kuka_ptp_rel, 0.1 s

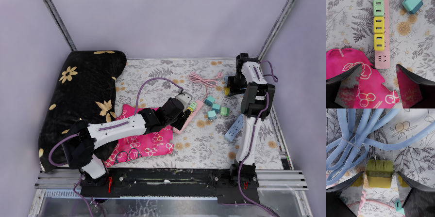R joints -8 138 119 -65 9 83, 490 -359 23, 10 -16 -98, -100 1 -10, 57. L joints -60 91 67 -18 -16 -14, 251 -46 147, 60 -47 -64, -63 -78 -2, 61. Camera -181 3 952, 51 2 -86, 1 -100 -2

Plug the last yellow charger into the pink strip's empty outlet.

R: PTP_REL {A1 -0.03, A2 0.02, A3 -0.07, A4 0.04, A5 0.00, A6 -0.03}
R: GRIP(56.6)
L: PTP_REL {A1 -0.64, A2 -0.66, A3 -0.81, A4 1.05, A5 -0.73, A6 3.02}
L: GRIP(62.1)
